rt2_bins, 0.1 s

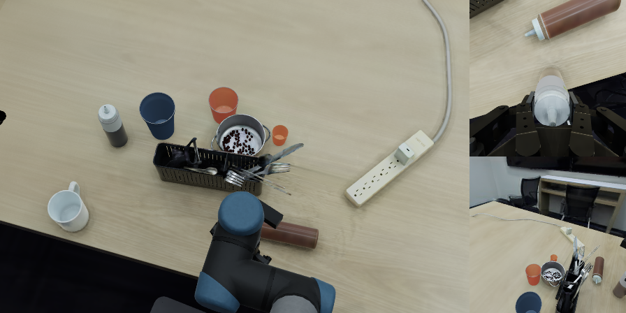R 257 169 136, 0 0 -100, -18 -98 0, 39. Camera -26 52 1360, 36 17 -92, 42 -91 0

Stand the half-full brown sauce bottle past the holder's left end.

0 131 133 131 128 128 131 254
